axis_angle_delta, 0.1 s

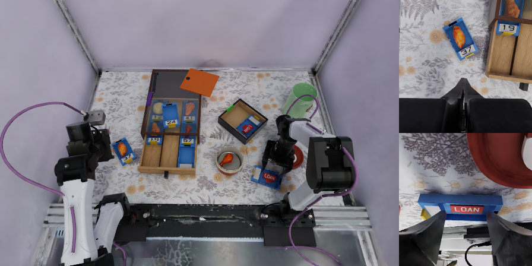R 181 -274 33, -13 9 -99, -36 -93 -3, 62. L 185 336 217, 70 7 -71, 10 -99 0, 0. Camera -174 -3 966, 49 3 -87, 1 -100 -2

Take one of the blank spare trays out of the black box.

right position: -0.3 0.0 -0.3; rotation: -0.19 0.98 0.02 1.3; gripper: 6.2
left position: 0.0 0.0 0.0; rotation: 0.41 0.85 -0.33 0.1
